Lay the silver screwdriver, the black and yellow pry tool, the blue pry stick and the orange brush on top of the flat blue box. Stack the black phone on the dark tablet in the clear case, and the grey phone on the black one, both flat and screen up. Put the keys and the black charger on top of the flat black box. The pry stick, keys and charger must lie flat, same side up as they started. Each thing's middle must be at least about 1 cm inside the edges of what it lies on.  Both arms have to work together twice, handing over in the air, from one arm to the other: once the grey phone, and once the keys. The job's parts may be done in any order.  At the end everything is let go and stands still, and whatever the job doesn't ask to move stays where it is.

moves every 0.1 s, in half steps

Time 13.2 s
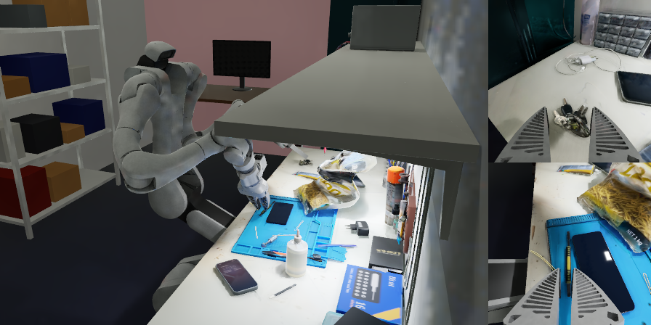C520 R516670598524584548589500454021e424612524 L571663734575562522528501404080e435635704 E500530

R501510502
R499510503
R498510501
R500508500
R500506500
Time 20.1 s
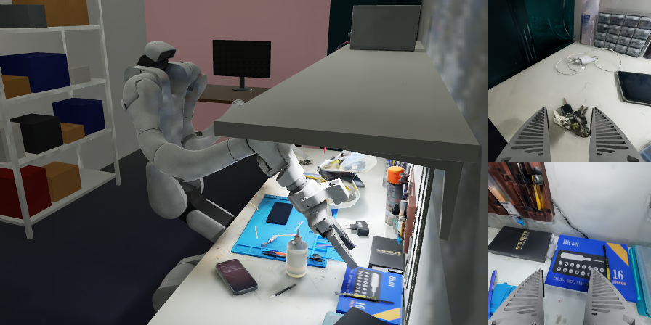C520 R574654493561579491485500401084e455605532 L571663734575562522527501404080e435635704 E500530

R522514617499490490500
R523514614499490490500
R526510618500488487500
R528508623500488487500
R528508625500490487500
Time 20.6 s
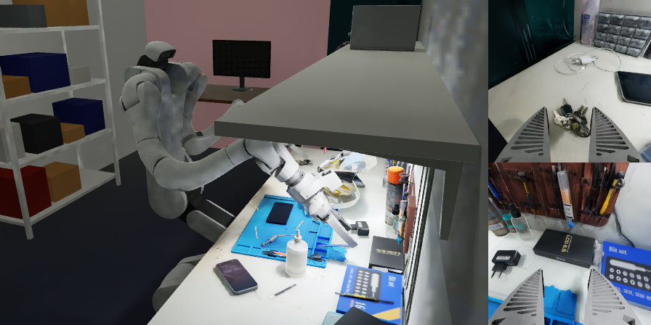C520 R581656524569572497495500400084e450617543 L571663734575562522527501404080e435635704 E500530

R530506625500490487500
R530510625500488487500e482530537
R530508618500488487500e482524531
R531508606500490487500
R535508598500492487500
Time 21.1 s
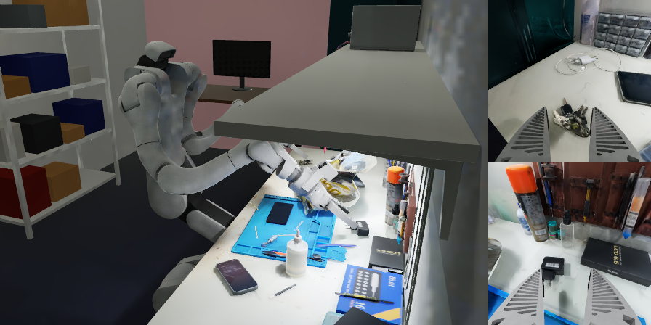C520 R588658555577564505506501400084e448624553 L571663734575562522527501404080e435635704 E500530

R534514563500496492500
R531518532
R519508507e507494496
R510496497e503496489
R505494488
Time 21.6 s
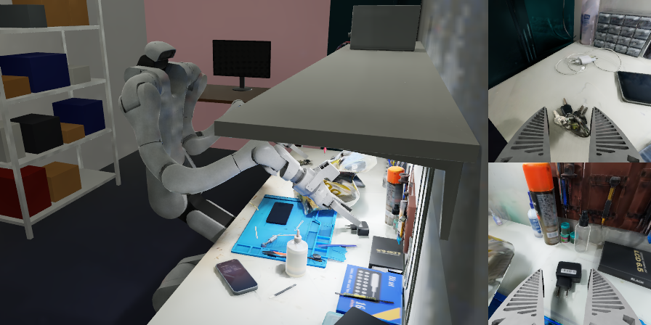C520 R593661562578562506508501400084e448624556 L571663734575562522527501404080e435635704 E500530

R504498492
R502498493
R503498495
R503498495
R501498497
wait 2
R504504499
